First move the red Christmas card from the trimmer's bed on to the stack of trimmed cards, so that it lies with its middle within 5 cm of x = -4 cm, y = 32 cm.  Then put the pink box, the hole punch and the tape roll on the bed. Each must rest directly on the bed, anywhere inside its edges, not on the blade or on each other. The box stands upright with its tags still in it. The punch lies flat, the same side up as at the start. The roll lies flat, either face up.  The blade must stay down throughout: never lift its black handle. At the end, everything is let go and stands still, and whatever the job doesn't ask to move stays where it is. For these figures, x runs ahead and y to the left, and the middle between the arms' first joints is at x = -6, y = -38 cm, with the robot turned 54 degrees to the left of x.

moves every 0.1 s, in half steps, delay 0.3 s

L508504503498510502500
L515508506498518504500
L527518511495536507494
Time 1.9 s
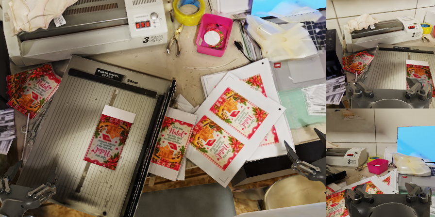C570 R584718310463527589592501539090e603661158 L419714290512555583599501485090e434676145

L539526515493548511494e373456535
L538530517492554513490e357450556
L547534514491558511493
L543534515488558513491
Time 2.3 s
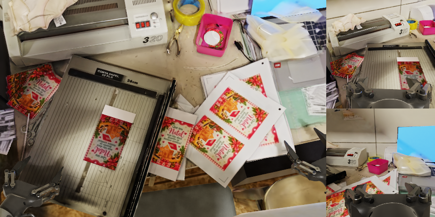C570 R584718310463527589592501539089e603661158 L424716293528558577592506462085e420673151

L540530519490558513494
L542530519492558513491
L540532517490558513493
L542532517490558513490
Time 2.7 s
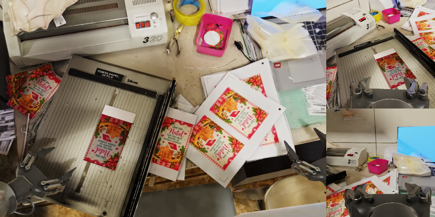C570 R584718310463527589592501539089e603661158 L434722295549565558572509431077e396664165

L531526514493548511493
L515522508493534511500
L523524511493540511494e523620561
L542524523495552509495e542662587
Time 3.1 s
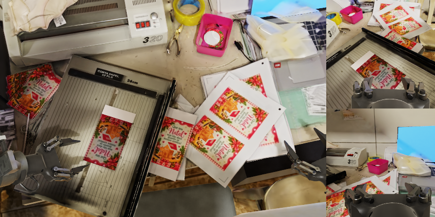C570 R584718310463527589592501539089e603661158 L445727299563572529533509406065e377654194

L550520534495556507491
L544522533495558511493
L541522529495548509492
L535522524495538507495e522510605
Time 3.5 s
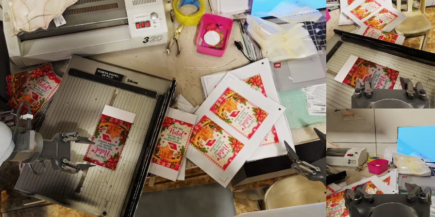C570 R584718310463527589592501539089e603661158 L451733300562579502497504400058e380668213

L532530520497520506500e508490571
L534536520498506502500
L531536512
L527530513e503494525
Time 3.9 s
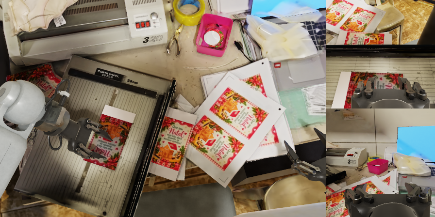C570 R584718310463527589592501539089e603661158 L459738305555582484470501405051e386677233

L513516510e496484518
L500506502
L496502502
hold
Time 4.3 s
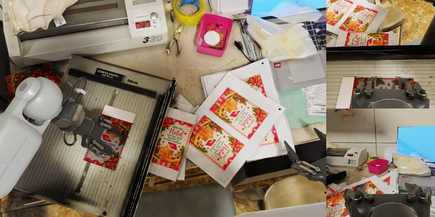C570 R584718310463527589592501539089e603661158 L465743306556581483470500405051e388677238

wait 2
L504502498
L508504497
L510504497e491478509
L513504495e488474513
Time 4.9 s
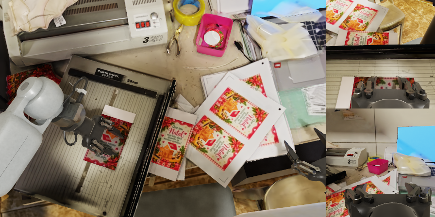C570 R584718310463527589592501539089e603661158 L465744307555582483470500405051e387676239

L508504497
L511504495
L512504497
L512506497e492480513
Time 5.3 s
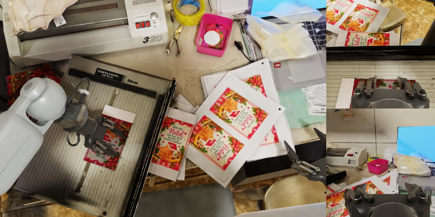C570 R584718310463527589592501539089e603661158 L466745306555582483470500404051e386673241

L513506495e490476515
L507504495
L511504495
L512504497
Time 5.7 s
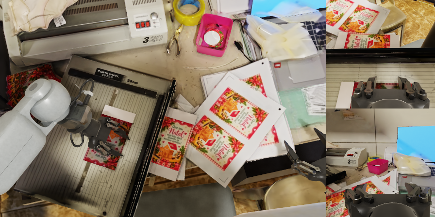C570 R584718310463527589592501539089e603661158 L468746306555581483470500404051e386672242

L508506497
L504508498e495484509
L502510498e495482511
L498508498
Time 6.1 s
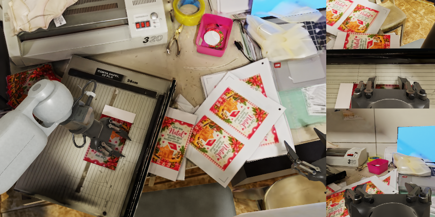C570 R584718310463527589592501539089e603661158 L470747306555581483470500404051e385670243

L498508498
L500508500
L500508500
L500500500
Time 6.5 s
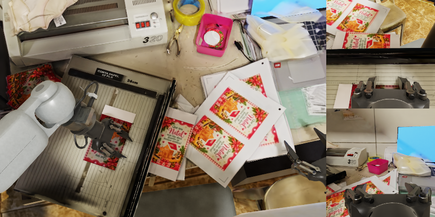C570 R584718310463527589592501539089e603661158 L470748306555582483470500405051e385669244

hold
L500500500
hold
L492500501
L484502502
L473502505500504500500
L469502508502506502500
L460502513501510506500e494478515
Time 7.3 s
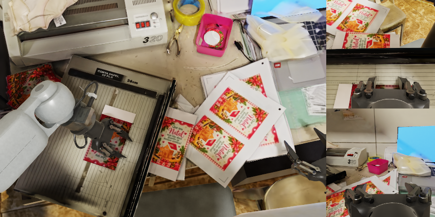C570 R584718310463527589592501539089e603661158 L469748306555581482470500405051e385668245

L454502513503516508500e495474522
L453502521503516508500
L459502525503514506500
L466500534503512506500
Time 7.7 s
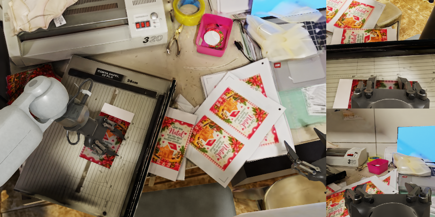C570 R584718310463527589592501539089e603661158 L462748308552583479462500407051e384666247

L467500538503512506500e510480537
L467500540504508504500e508474537
L463502538503506506500
L462502534503504506500
